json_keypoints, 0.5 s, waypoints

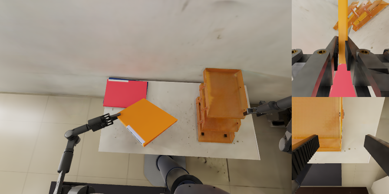R 441 -428 248, -6 1 -100, -2 -100 -1, 74. L 410 418 199, 40 -92 -2, -60 -25 -76, 9. Camera 265 226 1119, 29 2 -96, 4 -100 0
{"right": {"points": [448.3, -429.4, 368.1, 441.5, -381.0, 248.8, 439.5, -475.5, 248.0]}, "left": {"points": [361.4, 527.9, 201.4, 400.7, 414.3, 188.2, 418.4, 421.7, 210.4]}}

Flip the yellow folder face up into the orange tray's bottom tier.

{"right": {"points": [449.3, -431.3, 369.1, 442.5, -383.0, 249.7, 440.4, -477.4, 249.0]}, "left": {"points": [373.6, 420.5, 257.5, 364.3, 302.0, 276.8, 381.6, 304.0, 286.8]}}
